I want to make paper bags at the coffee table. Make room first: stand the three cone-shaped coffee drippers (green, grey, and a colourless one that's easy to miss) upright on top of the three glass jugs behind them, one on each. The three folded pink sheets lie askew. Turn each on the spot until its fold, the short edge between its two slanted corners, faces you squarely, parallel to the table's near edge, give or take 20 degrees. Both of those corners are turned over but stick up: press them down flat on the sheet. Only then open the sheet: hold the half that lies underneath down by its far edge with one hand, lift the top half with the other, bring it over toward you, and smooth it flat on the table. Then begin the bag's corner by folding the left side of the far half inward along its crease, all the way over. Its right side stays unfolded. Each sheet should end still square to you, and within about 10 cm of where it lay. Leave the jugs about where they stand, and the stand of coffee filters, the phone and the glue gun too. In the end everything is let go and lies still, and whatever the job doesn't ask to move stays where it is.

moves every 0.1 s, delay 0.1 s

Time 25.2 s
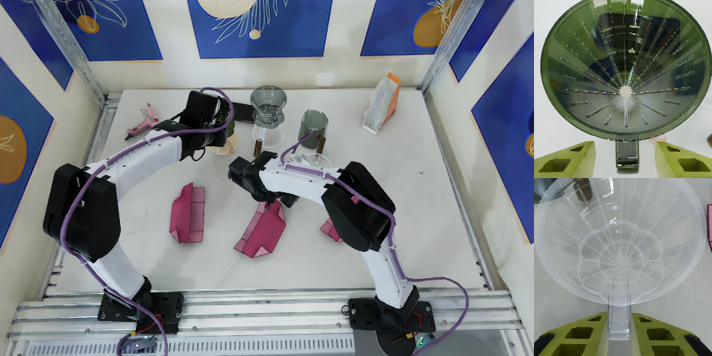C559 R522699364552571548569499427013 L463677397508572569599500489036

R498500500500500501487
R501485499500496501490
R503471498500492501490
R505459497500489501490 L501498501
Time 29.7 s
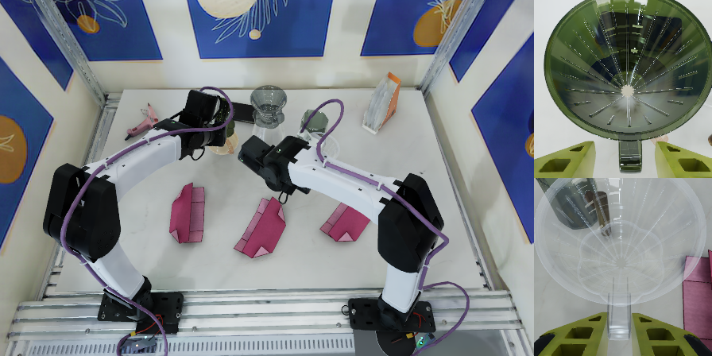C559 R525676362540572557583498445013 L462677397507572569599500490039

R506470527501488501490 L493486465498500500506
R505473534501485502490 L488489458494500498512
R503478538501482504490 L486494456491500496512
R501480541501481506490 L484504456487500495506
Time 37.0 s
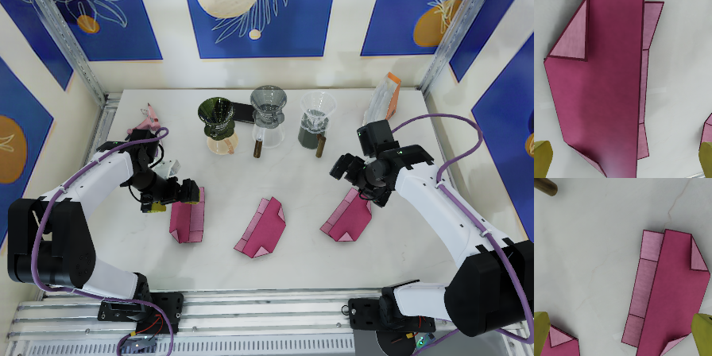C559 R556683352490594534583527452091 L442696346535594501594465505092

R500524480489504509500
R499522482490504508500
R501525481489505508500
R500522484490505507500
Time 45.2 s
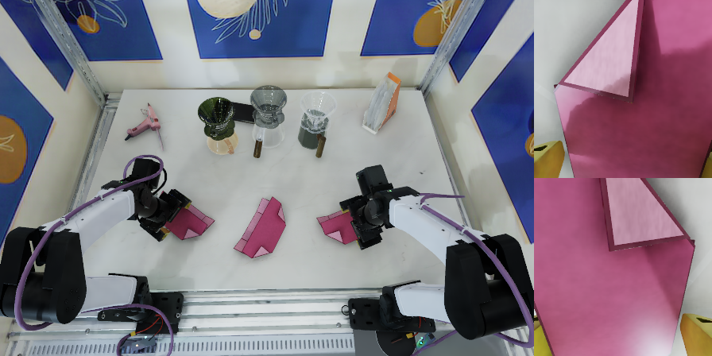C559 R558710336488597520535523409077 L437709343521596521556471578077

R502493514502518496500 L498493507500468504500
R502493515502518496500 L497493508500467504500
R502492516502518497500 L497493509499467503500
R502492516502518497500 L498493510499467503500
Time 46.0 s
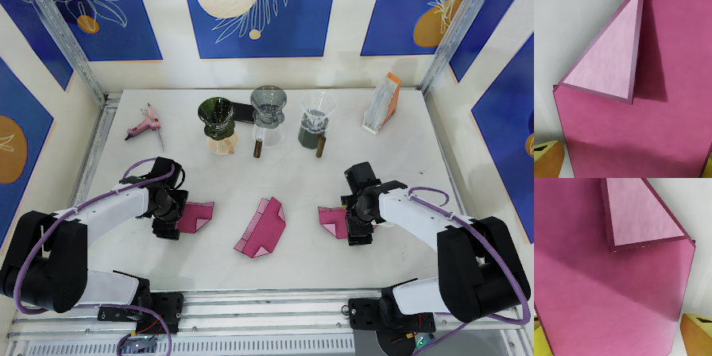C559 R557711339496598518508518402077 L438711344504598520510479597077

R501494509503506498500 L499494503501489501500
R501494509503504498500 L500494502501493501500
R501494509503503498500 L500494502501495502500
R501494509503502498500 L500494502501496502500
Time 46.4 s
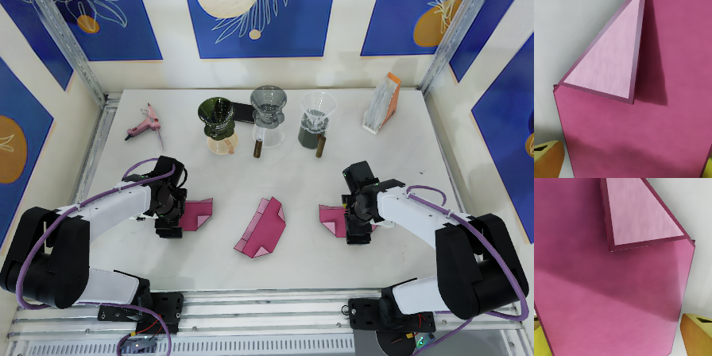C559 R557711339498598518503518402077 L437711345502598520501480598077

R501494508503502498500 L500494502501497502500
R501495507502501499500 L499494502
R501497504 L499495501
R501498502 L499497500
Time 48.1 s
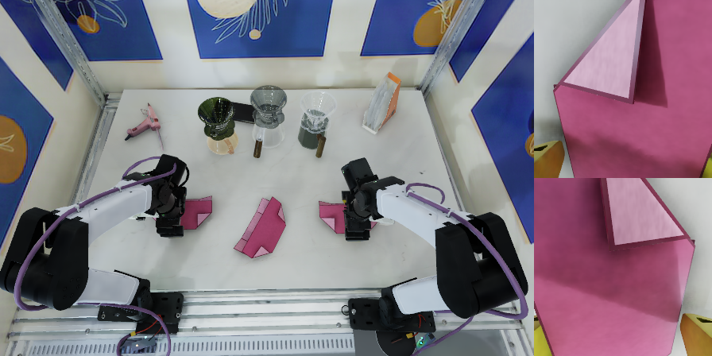C559 R557710341499598520501520402077 L437709345500598521498479598077

hold
R500501500500500500515 L500501500500501499516
R500501500500500500515 L500501500500501499516
R500484500500500500509 L501480500500501500510
R500467500 L502459500
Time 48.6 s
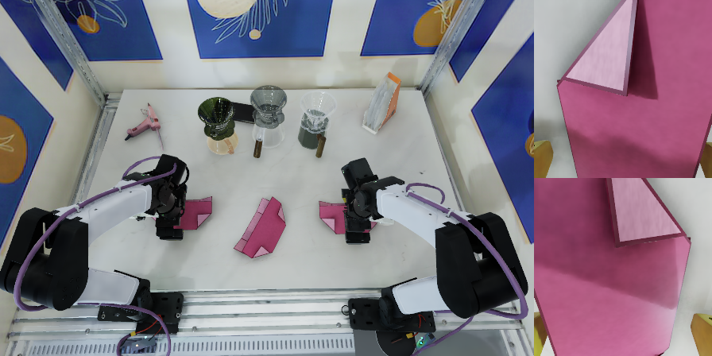C559 R557710341499598520501520402091 L437709345500598521499479598092

R500459500501494500482 L507455498498506501500
R502459498502489501482 L510465493496512504500
R504471493501484501468 L513483483490519508500
R505480491500482501477 L514491480489523510500
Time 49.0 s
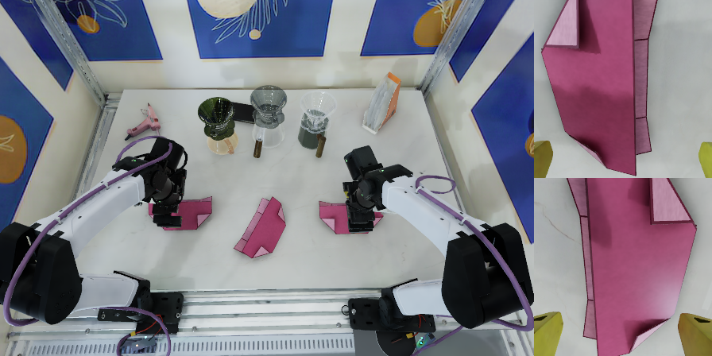C559 R557699343499598522507522403069 L441694349502597525505474597092

R503485493500480503468 L515493484489524511500
R500485496501478504479 L516497486490525512500
R500484498502477505475 L517500487490525513500
R499484499503477505485 L517502488491525513500
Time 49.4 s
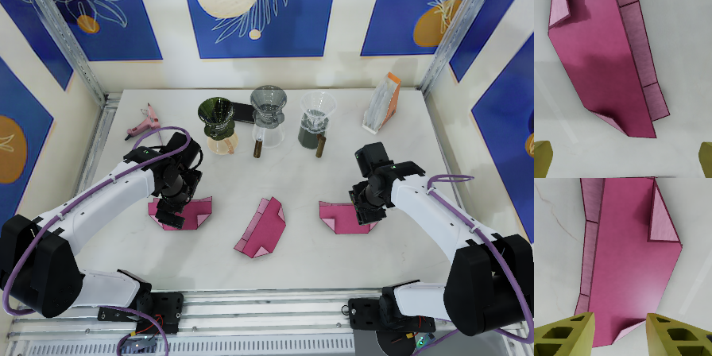C559 R560696341497598519524520405029 L448690345500598519531482593092

R500485499504476505483 L518503489491525513500
R500486499504476506491 L518504489492525513500
R502487499504476506487 L519505490492525513500
R502488500504476506491 L519506490492525513500
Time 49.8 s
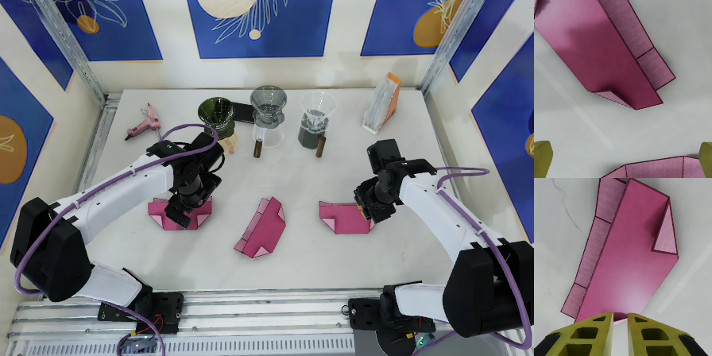C559 R562694341491598518543520412004 L457688343496599515556490582092

R502489500505476506500 L519507491492525513500
R502490500505476506500 L518507490493525513500
R503492500505476506500 L518507490493525513500
R503493501505476506500 L518507490493525513500
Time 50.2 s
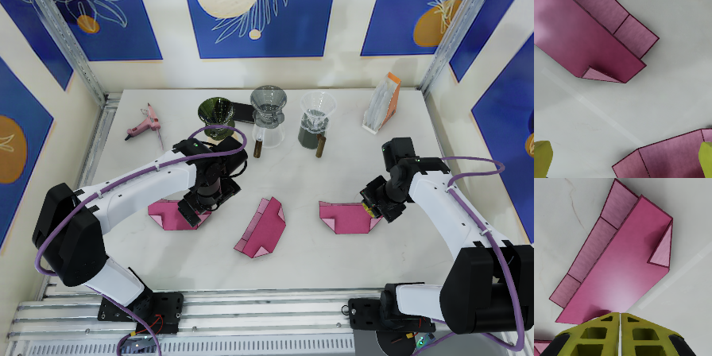C559 R566692340485598516559522423000 L465688341492599512576499565092

R502495501504475506500 L518507491493525514500
R501498501504475506500 L518508491493525514500
R500500501503475506500 L518507491493526514500
R500501500504476506500 L517507491493526515500
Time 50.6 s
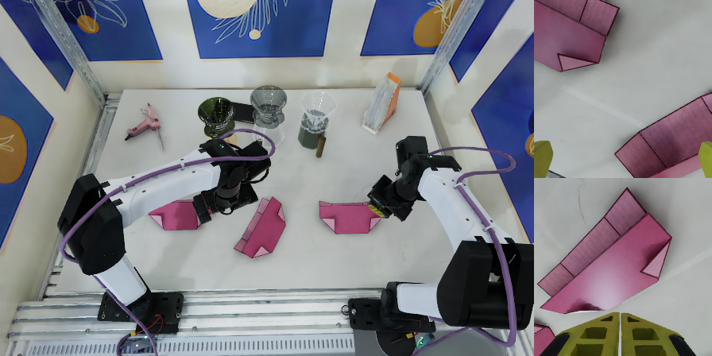C559 R569692340480597513574524437000 L475688340487598511590507543092

R500502501504476506500 L516508491493526515500
R499502502504476506500 L516509491493526515500
R499503502504476506500 L515510491493526516500
R498504502504477507500 L515511492493526516500
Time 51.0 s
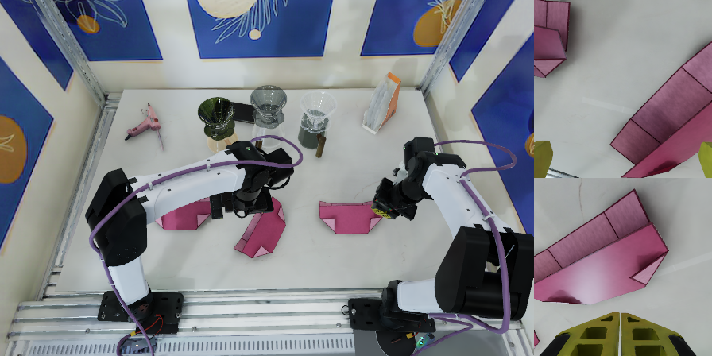C559 R572694339476597509586525455000 L483688338482598512597516517092

R498504502504477507500 L514513492493526516500
R497505502504477507500 L513514491493526516500
R497505502504479507500 L511515492494525516500
R496504502504481507500 L509515493494523515500
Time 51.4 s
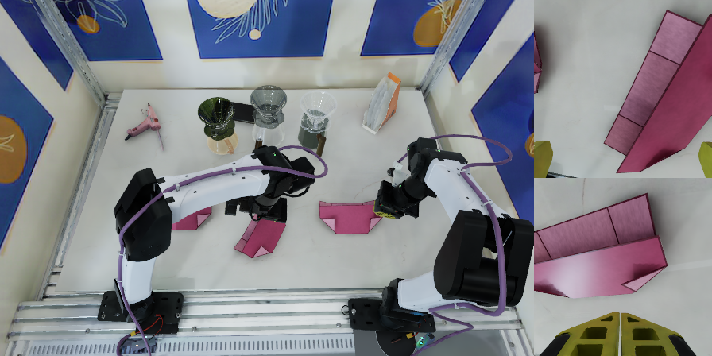C559 R573697339473596504593527475000 L492690337477596513597524491092

R496503502504484506500 L506515494495519514500
R495500502503489506500 L499513496496513512500
R494500502503491506500 L498513496497511511500
R494500502502493506500 L497513496497510510500
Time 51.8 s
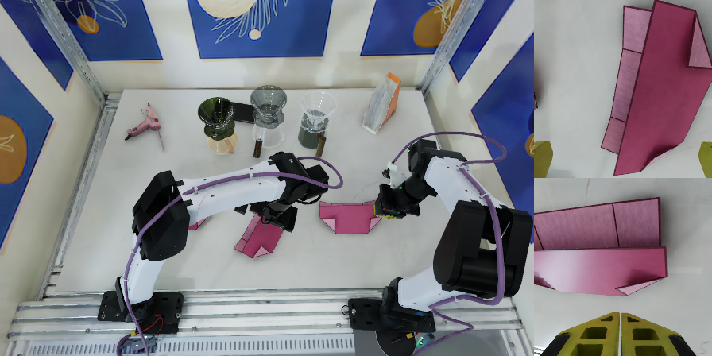C559 R574699339471596500595529490000 L496691335474595515592529473092

R494500502502493506500 L500514496497510510500
R495501502502494506500 L501515496497510510500
R495501502502494506500 L501516496497510510500
R495500502502494506500 L500515496497509510500
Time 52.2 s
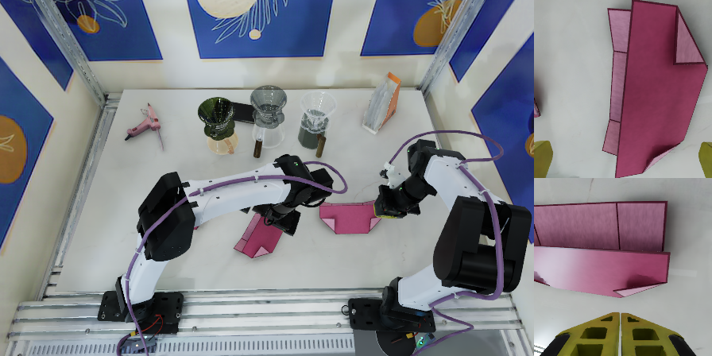C559 R574700339471596498596529497000 L498692335473595516588531464092

R494499502502496506500 L497513496497506510500
R494498502502498506500 L495512497498504509500
R494497502502500506500 L493511497498502508500
R494497502501501506500 L492511497499501508500
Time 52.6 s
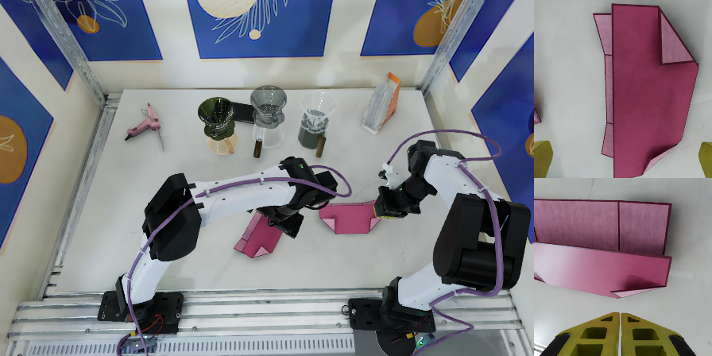C559 R575700339471596497596529502000 L500693335472595517585532459092

R493497502501501506500 L493511497499501508500
R494498501501501505500 L493511497499501508500
R496499501500500503500 L494510497499501507500
R498499500 L496506498499500504500
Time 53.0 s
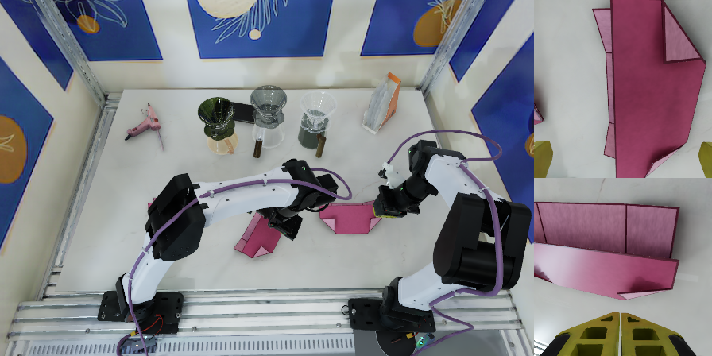C559 R574700340467594499594533502000 L499695334468593516584536458092

L497501499
hold
hold
hold
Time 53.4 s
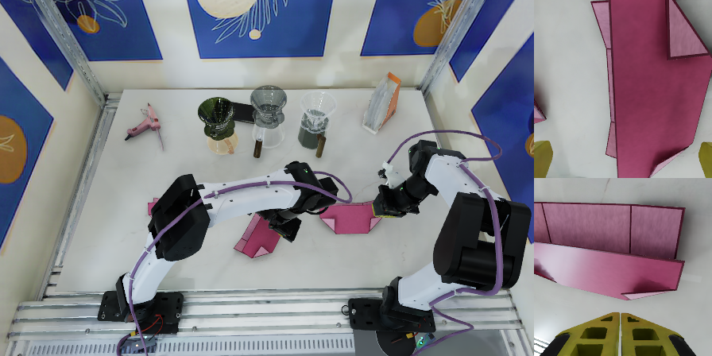C559 R573700340466594498594534502000 L498696334466593516582538457092

hold
L505510501
L509519501
L510521501
L512523501
L513520502502500496500
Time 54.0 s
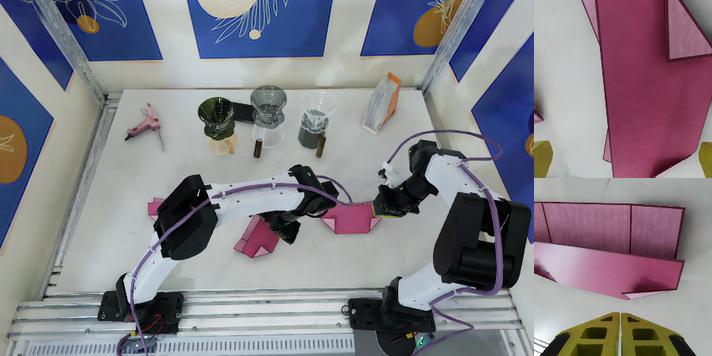C559 R573700340466594498594534502000 L498700334462592514581540457092

L513519502502500495500
L510520501502500496500
L507518500
L505517499
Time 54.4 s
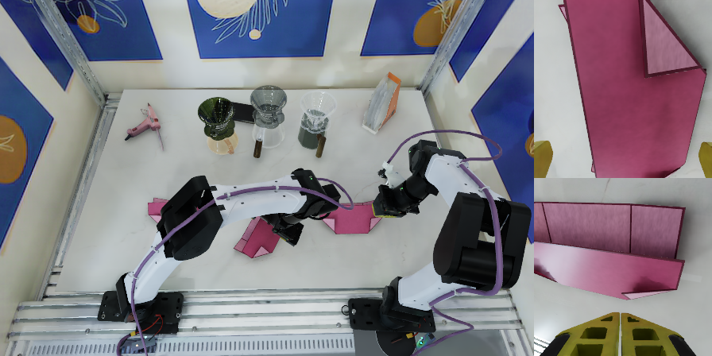C559 R573700340466594498594534502000 L500703334464592515581539456092

L505517499
L504517498
L504518498
L505518498
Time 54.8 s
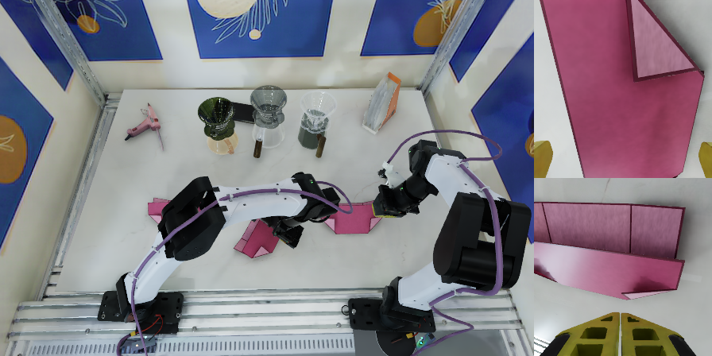C559 R573700340466594498594534502000 L500706333465592516581539456092

L505515499
L504512500
L503510500501498498500
L503509500
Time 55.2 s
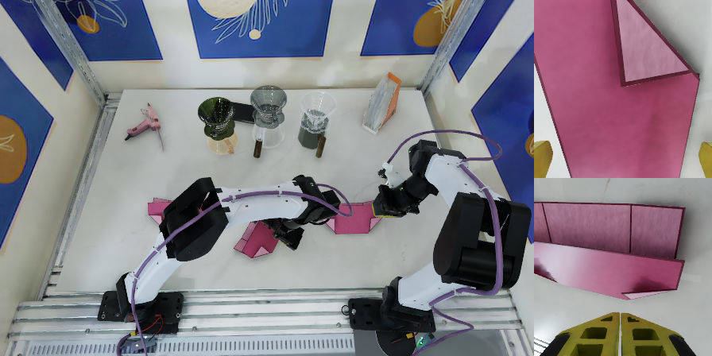C559 R573700340466594498594534502000 L501707333465592516581539455092

L503509500
L503509500
L502508500
L502506499
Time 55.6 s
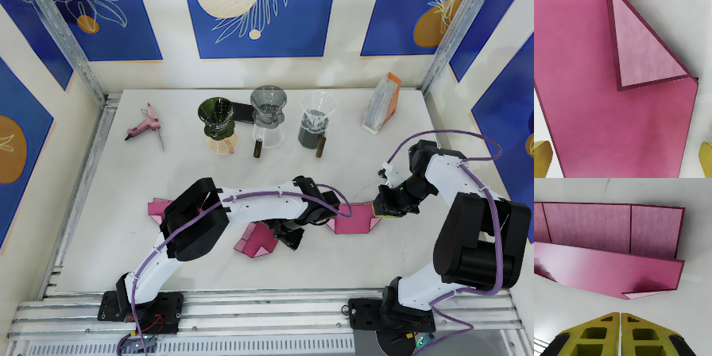C559 R573700340466594498594534502000 L501708333465592516581538456092

L502505499
L502505500
L502505500
L502505499
L504505498
L506506497
L506506497499499499495
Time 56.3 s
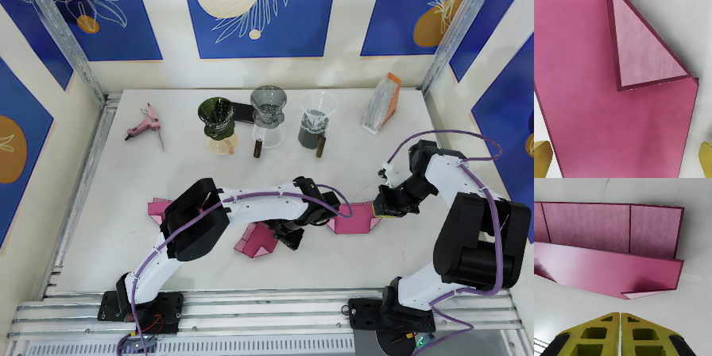C559 R573700340466594498594534502000 L501708333465592517582539457092

L505506497499500499495
L505506498499500499495
L504505498499500499495
L503505499499500499495
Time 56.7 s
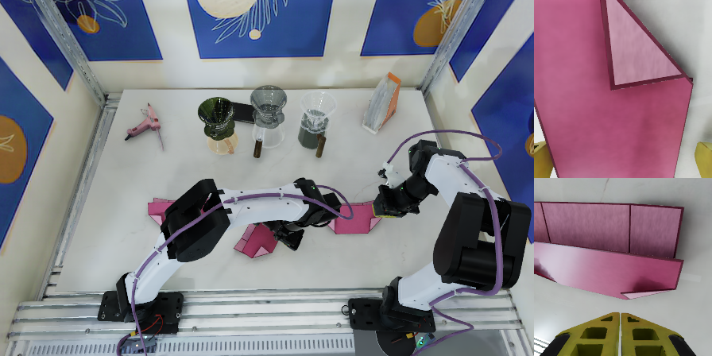C559 R573700340466594498594534502000 L501709333466592517582539457086

L503504499498500499495
L502504499498499500495
L501503499498499500495
L501503500499500500495
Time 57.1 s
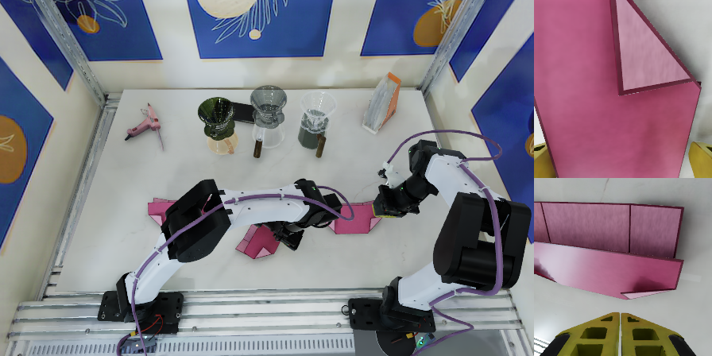C559 R573700340466594498594534502000 L502709332466593517582538457079

L500503500499500500495
L500502500499500500495
L500502500499500500495
L500495500499501500509
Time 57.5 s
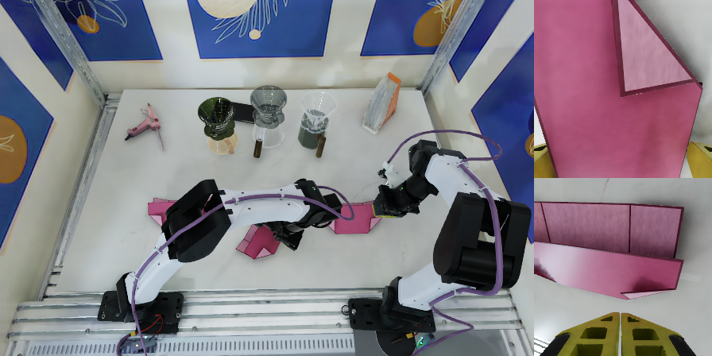C559 R573700340466594498594534502000 L502709332466593517582538457077

L500488501499503500500
L501488502499511500500
L503489503499518500500
L502489502499525500500
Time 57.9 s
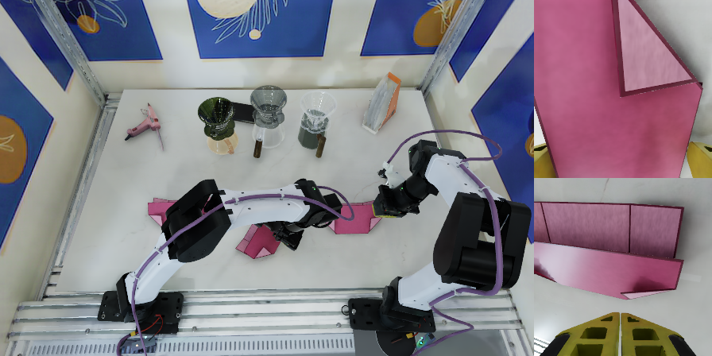C559 R573700340466594498594534502000 L502709333466592518581538455077

L501489500499528499500
L500490499499530499500
L500489499499531499500
L500490499499532499500
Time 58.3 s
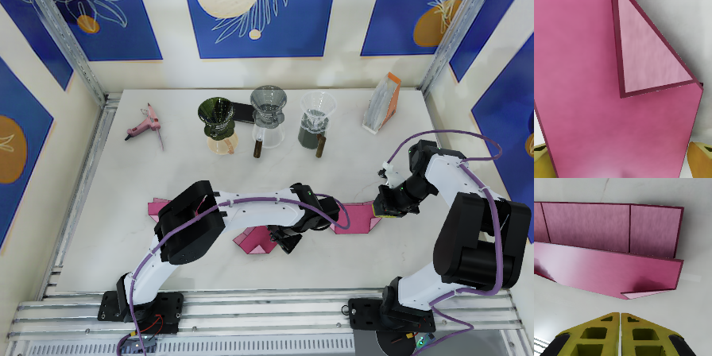C559 R573700340466594498594534502000 L502709333470592524568538438077

L500490499499532499500
L500490499498532498500
L500491500496531497500
L499491501494531496500
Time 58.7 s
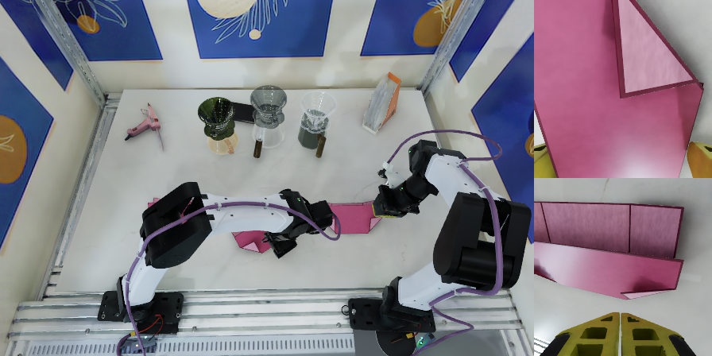C559 R573700340466594498594534502000 L501709332478593530550537421077

L499492501492530496500
L500493501490530495500
L499493502489529495500
L498494503490526496500
